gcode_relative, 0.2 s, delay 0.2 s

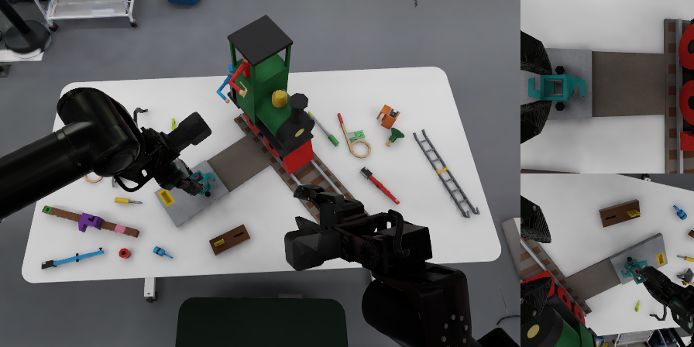R 362 -80 201, 46 42 -78, 84 8 54, 42. L 468 163 78, 16 -21 -97, -81 -58 -1, 30. Camera 161 -12 856, 39 1 -92, 0 -100 -1

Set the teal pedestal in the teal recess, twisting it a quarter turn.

T1 G91 G1 X0.0 Y0.0 Z0.0 A0.0 B0.0 C0.0 S43.4
T2 G91 G1 X0.2 Y0.7 Z-0.6 A0.0 B0.0 C0.0 S0.0
